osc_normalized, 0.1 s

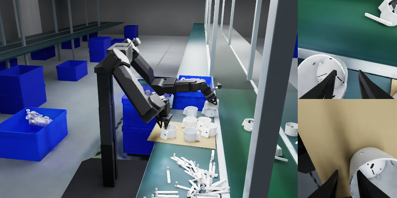R 391 -117 54, 4 13 -99, 91 -40 -2, 32. L 745 178 123, 59 10 -80, 12 -99 -4, 40. Base. Camera 446 -1709 825, -9 94 -34, 100 9 0

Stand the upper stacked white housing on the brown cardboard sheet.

[0.015, -0.025, 0.096, 0.000, -0.008, -0.004, 0.35, 0.012, 0.007, -0.027, 0.002, 0.004, 0.002, 0.20, 0.000, 0.000, 0.000]
